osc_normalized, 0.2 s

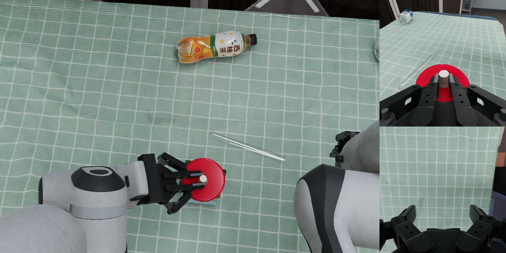R 381 -236 253, 0 0 -100, -100 -4 0, 85. L 371 28 129, 25 -83 -51, -96 -29 0, 13. Camera 217 26 1088, 27 3 -96, 11 -99 0

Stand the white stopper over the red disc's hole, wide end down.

[0.000, 0.000, 0.000, 0.000, 0.000, 0.000, -1.00, 0.001, 0.000, 0.003, 0.000, 0.000, 0.000, 0.99]
